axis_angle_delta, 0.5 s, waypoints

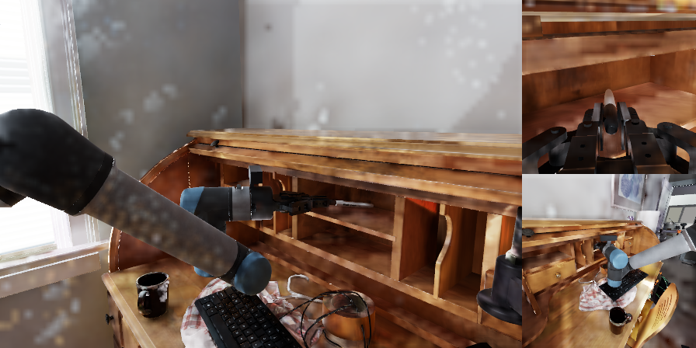R 871 6 269, 84 -54 -1, -54 -84 0, 12. Camera 338 -492 457, 59 79 -17, 80 -60 -2

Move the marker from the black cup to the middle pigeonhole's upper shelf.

position: 1.5 -0.9 -0.9; rotation: -0.17 0.75 0.64 0.2; gripper: 0.0
